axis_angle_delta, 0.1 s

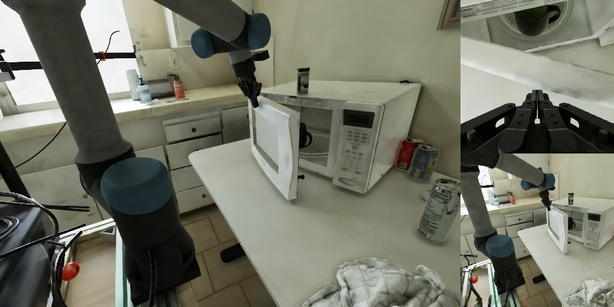R 434 304 300, 28 0 -96, 4 -100 1, 1. Camera 28 -392 469, 35 84 -42, 90 -42 -9

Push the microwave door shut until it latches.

position: 1.0 -1.4 0.2; rotation: 0.19 0.52 0.83 1.8; gripper: 0.0
